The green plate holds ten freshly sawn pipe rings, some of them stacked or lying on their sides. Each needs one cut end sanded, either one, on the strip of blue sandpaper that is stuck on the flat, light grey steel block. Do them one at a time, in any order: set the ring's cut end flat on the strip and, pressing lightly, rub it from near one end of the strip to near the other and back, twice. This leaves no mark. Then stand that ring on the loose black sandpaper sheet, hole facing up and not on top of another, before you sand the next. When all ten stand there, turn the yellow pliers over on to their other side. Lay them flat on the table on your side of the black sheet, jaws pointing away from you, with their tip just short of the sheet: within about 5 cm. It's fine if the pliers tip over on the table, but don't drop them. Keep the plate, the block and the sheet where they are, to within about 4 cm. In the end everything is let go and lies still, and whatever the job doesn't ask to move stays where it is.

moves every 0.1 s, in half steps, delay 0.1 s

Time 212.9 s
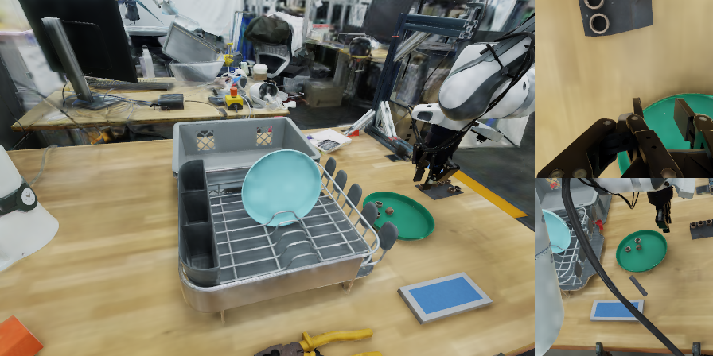C535 R611606396499600497519498402035e632465310

R439490459505514496500
R436490458506516498500
R429492455508518498500
R444492464508514498500
R441496460508514498500
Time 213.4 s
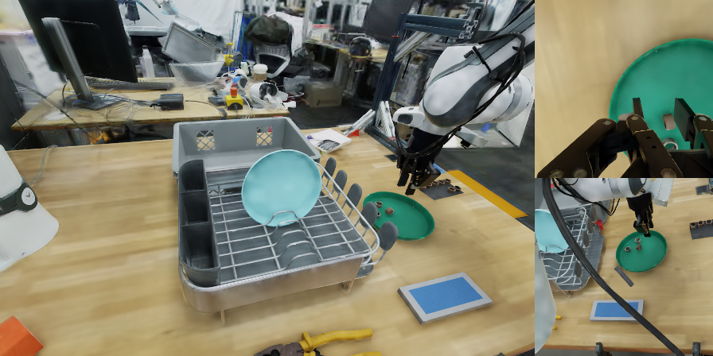C535 R597607389499600497513497401035e626464308

R442498462506516498500
R442500462506516498500
R445500466508514498500
R464498477508512498500
R478506481508510498500e489494491
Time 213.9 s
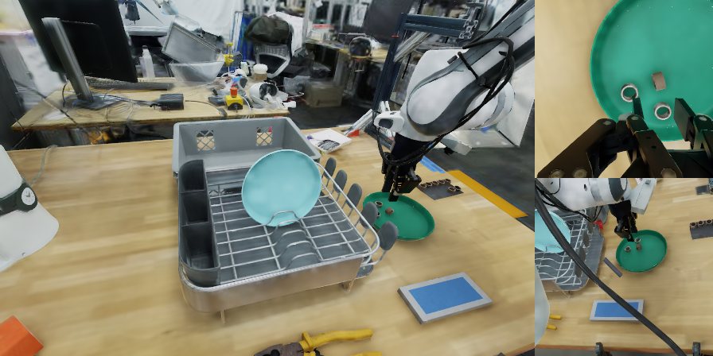C535 R586607384499600497508497400035e622464307

R488512487508510498500e493498496
R491516490508510498500
R489520491508508498500
R489520491506506498500
R488520493508506498500
